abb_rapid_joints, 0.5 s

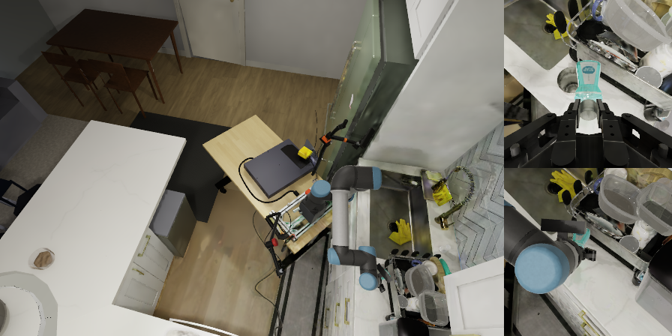R joints -222 -73 94 -96 -59 -126, 570 -159 206, 16 53 -83, 98 -20 6, 21. Camera 380 -864 1732, -43 34 -84, 61 79 0
MoveAbsJ [-221.6,-72.5,93.9,-95.6,-59.4,-125.6], vmax, fine, tool0;
g_MoveTo 20.7;

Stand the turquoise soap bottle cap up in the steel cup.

MoveAbsJ [-213.4,-78.8,97.8,-106.0,-73.8,-120.7], vmax, fine, tool0;
g_MoveTo 0.0;
